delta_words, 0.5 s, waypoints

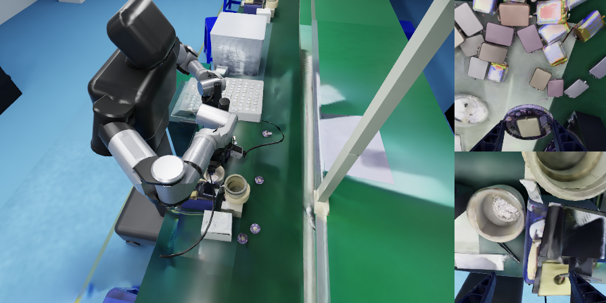R -58 836 551, -4 100 4, -7 4 -100, 65. L -66 991 844, 0 98 -21, 100 0 1, 43. Camera 1048, 0 80 60, 100 0 0

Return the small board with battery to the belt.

R right 53 down 13 away 36 ccw 9 tipright 9 open 1 L right 73 up 10 away 13 ccw 15 close 11
